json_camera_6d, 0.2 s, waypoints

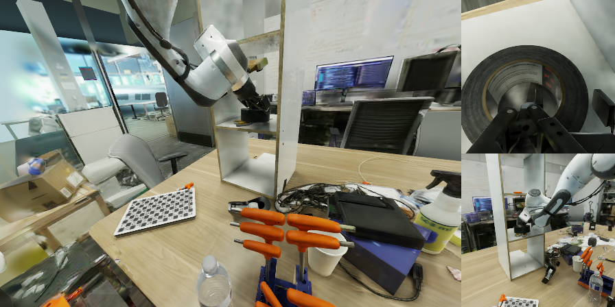R 132 -175 656, 61 43 66, 58 32 -75, 57. Camera 491, -8 -91 -41
{"arm": {"position": [0.132, -0.175, 0.656], "rotation": [0.532, -0.844, 0.058, 0.583, 0.316, -0.749], "gripper": 0.057}}

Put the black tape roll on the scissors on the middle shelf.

{"arm": {"position": [0.125, -0.201, 0.635], "rotation": [0.502, -0.865, 0.017, 0.577, 0.320, -0.752], "gripper": 0.057}}
